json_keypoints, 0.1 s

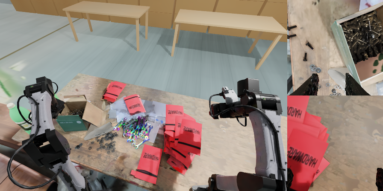R 274 -347 323, 50 2 -87, 1 -100 -1, 94. L 355 498 247, 19 25 -95, 93 -35 10, 33. Camera -123 46 867, 70 -3 -71, -5 -100 0
{"right": {"points": [214.4, -349.3, 426.7, 273.1, -290.2, 323.2, 274.7, -404.1, 321.8]}, "left": {"points": [332.2, 468.0, 361.2, 379.9, 488.5, 249.8, 330.9, 507.2, 244.7]}}

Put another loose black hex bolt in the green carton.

{"right": {"points": [214.3, -349.2, 426.8, 273.0, -290.0, 323.4, 274.8, -403.9, 321.9]}, "left": {"points": [307.2, 475.4, 333.6, 353.4, 491.4, 220.7, 304.1, 513.1, 216.6]}}
